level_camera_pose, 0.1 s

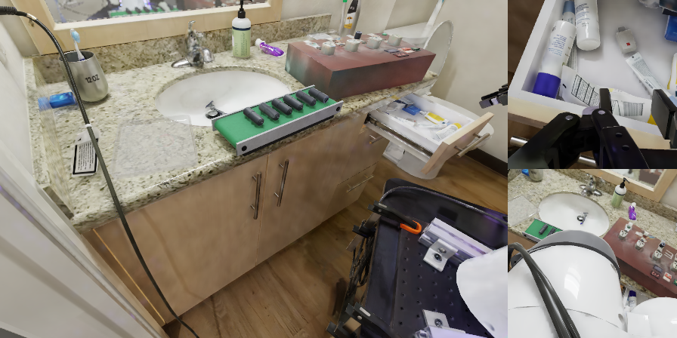R 674 322 632, -49 76 42, 66 1 75, 37. Camera 354, 3 70 71, 100 -4 0
R669581408451576542566501575037

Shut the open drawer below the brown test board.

R674584398455576546571500570036
